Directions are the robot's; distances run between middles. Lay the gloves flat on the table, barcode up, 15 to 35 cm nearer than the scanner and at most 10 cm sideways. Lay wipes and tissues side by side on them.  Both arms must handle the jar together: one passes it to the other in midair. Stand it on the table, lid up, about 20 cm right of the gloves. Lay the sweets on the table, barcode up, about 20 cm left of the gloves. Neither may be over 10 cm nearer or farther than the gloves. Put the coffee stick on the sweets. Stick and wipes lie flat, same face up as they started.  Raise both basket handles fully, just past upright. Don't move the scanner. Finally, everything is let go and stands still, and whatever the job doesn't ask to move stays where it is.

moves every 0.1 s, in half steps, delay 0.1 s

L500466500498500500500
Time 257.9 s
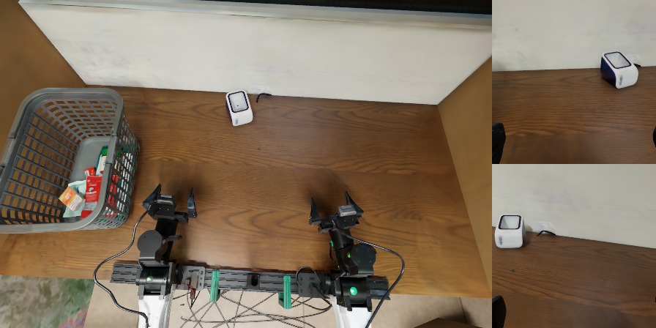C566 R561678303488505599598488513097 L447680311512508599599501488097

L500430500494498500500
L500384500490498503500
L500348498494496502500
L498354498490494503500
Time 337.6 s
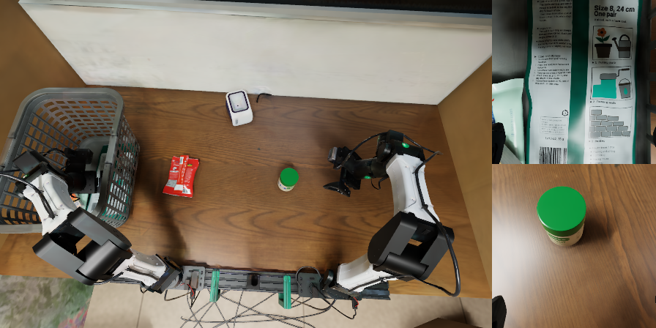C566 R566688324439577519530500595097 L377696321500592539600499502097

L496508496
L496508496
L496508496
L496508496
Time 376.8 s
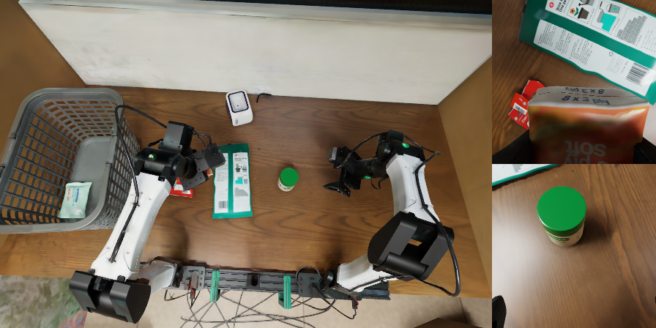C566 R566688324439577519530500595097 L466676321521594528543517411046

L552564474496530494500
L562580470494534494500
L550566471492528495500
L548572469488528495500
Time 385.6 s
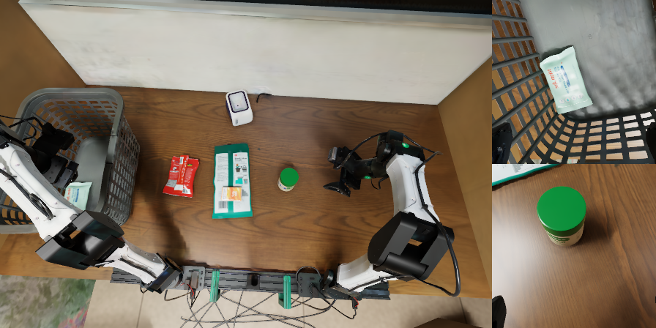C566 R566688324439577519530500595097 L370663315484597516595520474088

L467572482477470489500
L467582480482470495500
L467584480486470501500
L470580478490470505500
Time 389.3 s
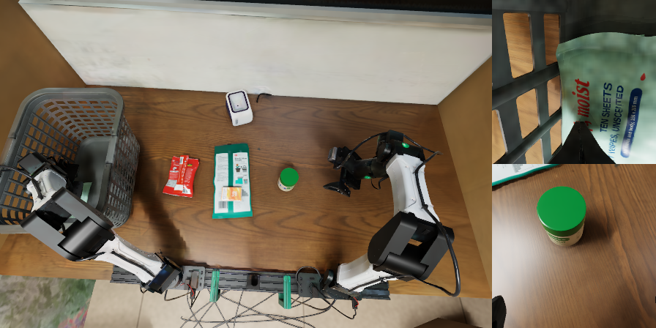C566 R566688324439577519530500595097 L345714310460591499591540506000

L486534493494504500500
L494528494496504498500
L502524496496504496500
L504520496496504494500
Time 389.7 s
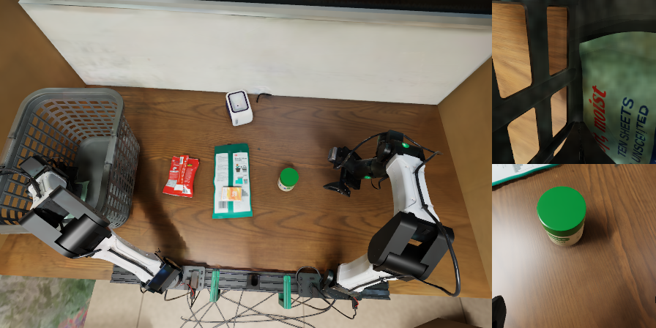C566 R566688324439577519530500595097 L342717310457590497590543506000

L506522496496504494500
L518518497496504494500
L530516496496504494500
L540514497498504494500
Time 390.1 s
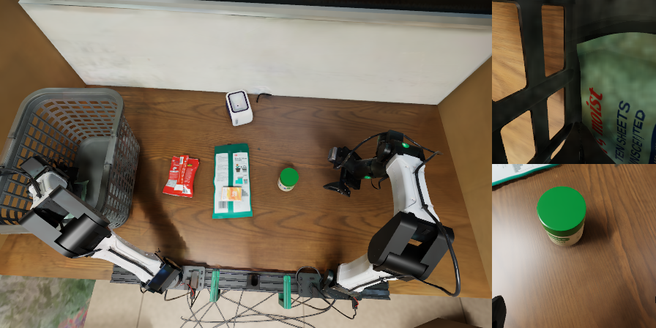C566 R566688324439577519530500595097 L342718310457590497590543506000

L550510499498504494500
L550496501499504492500
L545482509500504494500
L535464512502506496500
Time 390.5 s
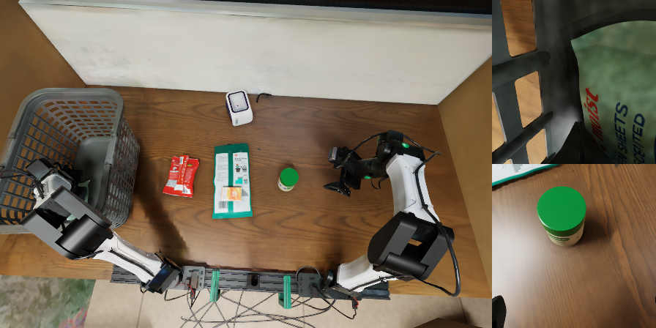C566 R566688324439577519530500595097 L345719307457590495590543506000

L527448512504504498500
L525436514506504494500
L521426521507504489500
L524414534515504481500
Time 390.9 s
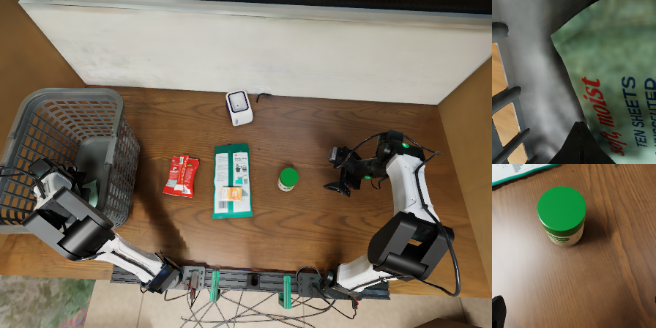C566 R566688324439577519530500595097 L351718304466593489594535503000

L527406544520502475500
L535412544522502466500
L539422544524500462500
L525450542520502475500
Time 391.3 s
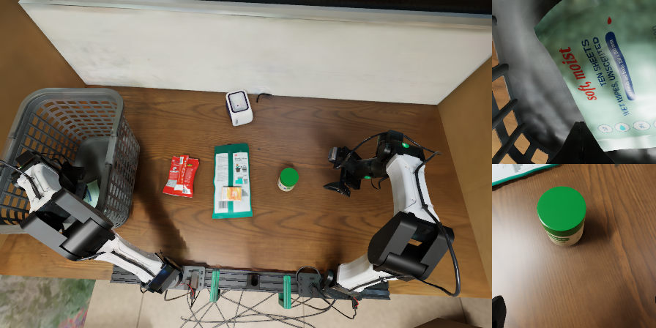C566 R566688324439577519530500595097 L358707305484598490599517503000

L508476534517500487500
L502486524514500495500
L499484518510500497500
L497482516510500499500
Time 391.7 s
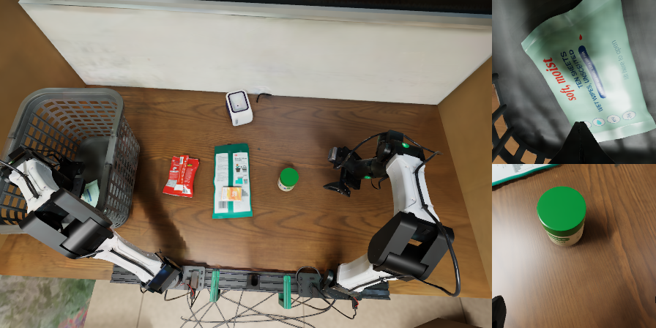C566 R566688324439577519530500595097 L361705308492599494600508504000

L497482516508500499500
L497484514506500502500
L499490510
L500496504
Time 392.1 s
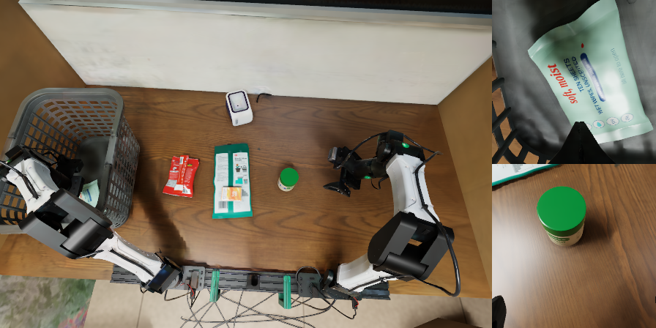C566 R566688324439577519530500595097 L360703310492600497600508504000

L500496502
L500496502
L500496502
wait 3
L500498500500500500540
L500498500500500500540
L498498500500500500540
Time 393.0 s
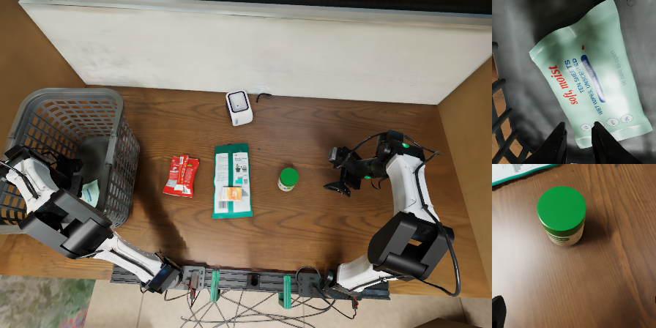C566 R566688324439577519530500595097 L360703310492600498600508505018

L500498500500500500540
L500500500500500500539
L500500500500500500519
hold
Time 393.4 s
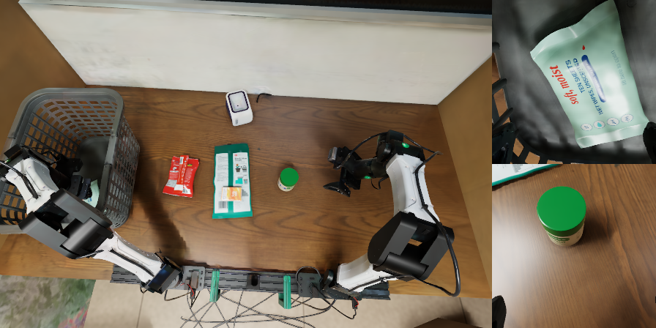C566 R566688324439577519530500595097 L360703310492600498600508505086

hold
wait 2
L502510500502488498500
L506520500502474494500
L510528497501462492500
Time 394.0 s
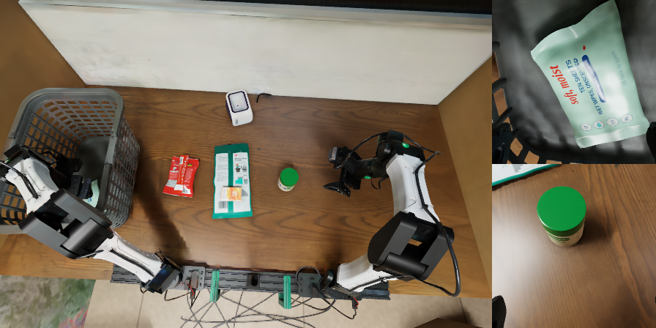C566 R566688324439577519530500595097 L360703310492600498599508507088

L512538497501456488500
L514550495501454486500
L516558495501452486500
L515564491501456486500
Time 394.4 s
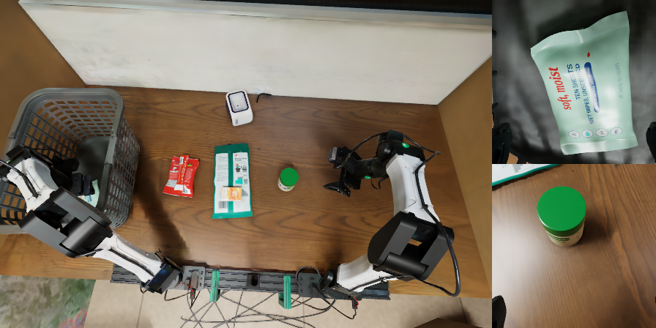C566 R566688324439577519530500595097 L361705311495600499596505527088

L517566487499462486500
L515556485497472488500
L513550485495484490500
L511548487495490492500
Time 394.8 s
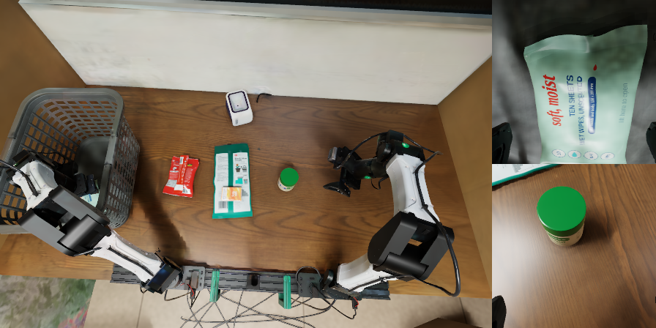C566 R566688324439577519530500595097 L362710311498600500591502542088

L511548485495494492500
L515550483495496490500
L515548485495498490500
L513546485495498492500
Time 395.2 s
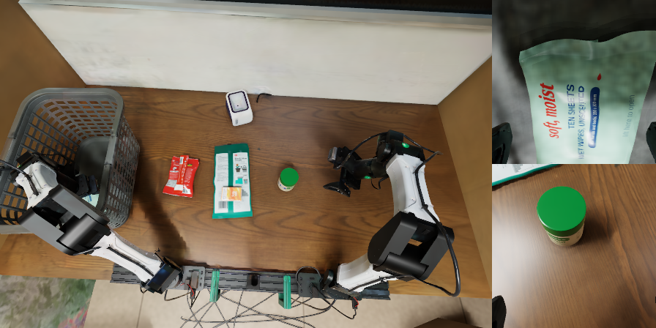C566 R566688324439577519530500595097 L361713312498600500589502545088

L513546485495498492500
L513540483495498492500
L513534483495498492500
L513530483495498492500
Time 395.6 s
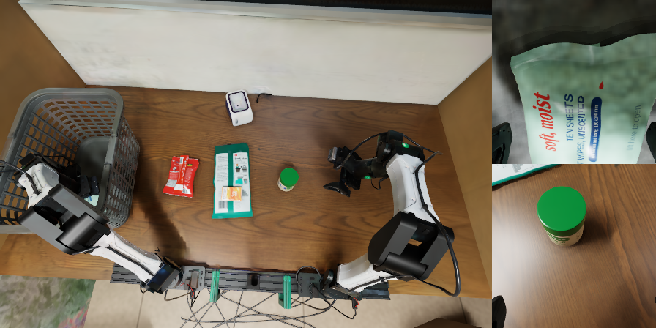C566 R566688324439577519530500595097 L361716312498600501589501545088

L513528483495498492500
L513528483495498492500
L513528483495498492500
L509524487496500494500
L506514494
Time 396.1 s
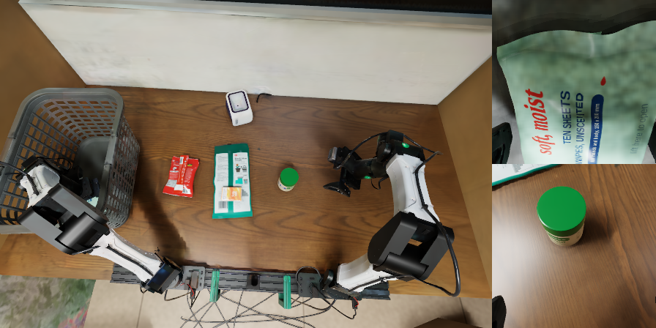C566 R566688324439577519530500595097 L363719310501600499589500545088

L502506498
hold
L500500500500500500495
L500500500500500500495
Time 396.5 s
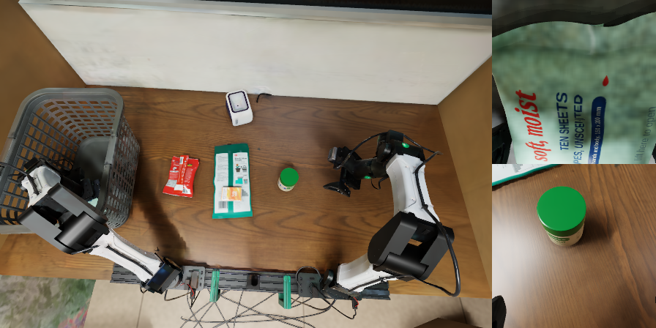C566 R566688324439577519530500595097 L363720310502600499589499545087

L500500500500500500492
L500500500500500500492
L500500500500500500492
L500500500500500500492
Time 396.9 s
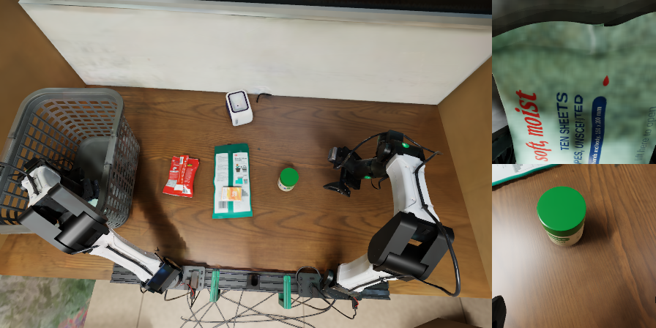C566 R566688324439577519530500595097 L363720310502600499589499545077

L500500500500500500492
L502500500500500500492
L502500502500500500492
L502500502500500500495
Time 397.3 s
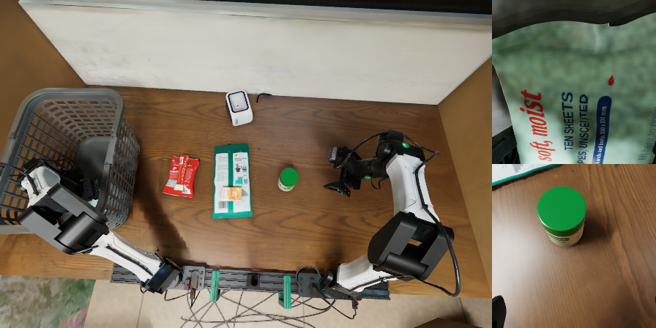C566 R566688324439577519530500595097 L363720309501600499589499546071

L502500502500500500495
L502500502500500500506
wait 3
L500486500
L498474502
L496448502
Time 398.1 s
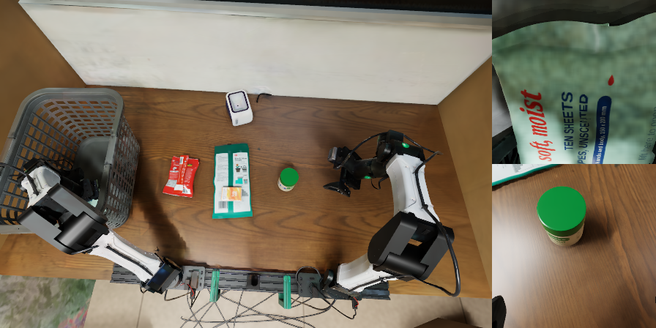C566 R566688324439577519530500595097 L363720309502600498589499546071

L492424507
L479394519509500511500
L474374524515500519500
L478348526524500528500
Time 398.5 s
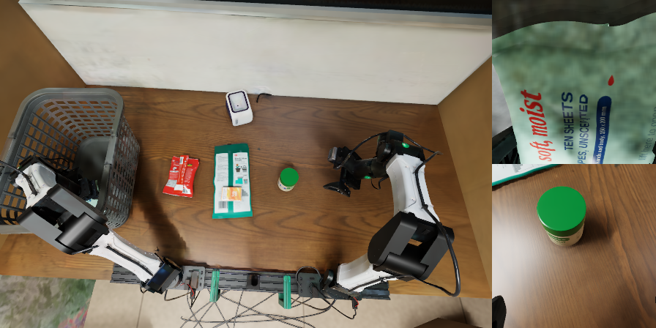C566 R566688324439577519530500595097 L365714308507600495589496546071

L480322529533500538500
L482352525528500532500
L488348525528500534500
L496346524528502532500
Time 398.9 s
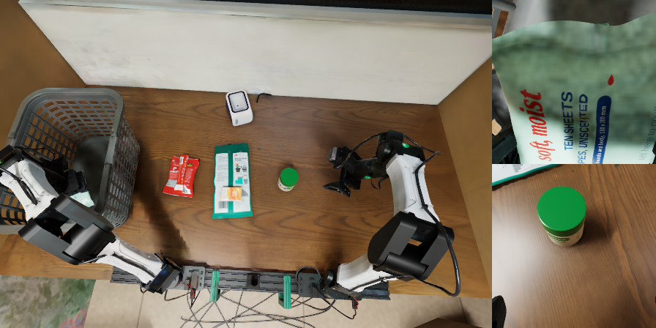C566 R566688324439577519530500595097 L363696310495600505588502547071

L500322526532502536500
L496348524528502532500
L497342522530502534500
L507346520530502532500
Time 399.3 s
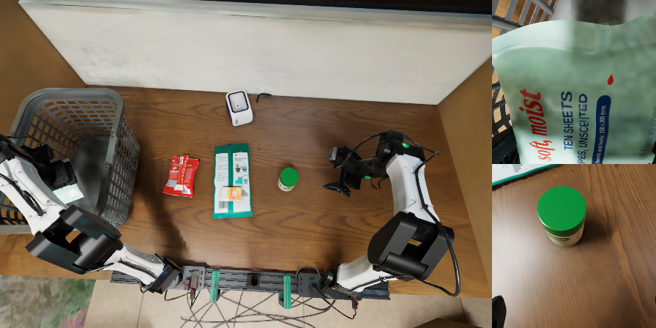C566 R566688324439577519530500595097 L363680312484598514588508547071

L513328521533502538500
L513356515528500532500
L523356515530500532500
L531362514528500532500
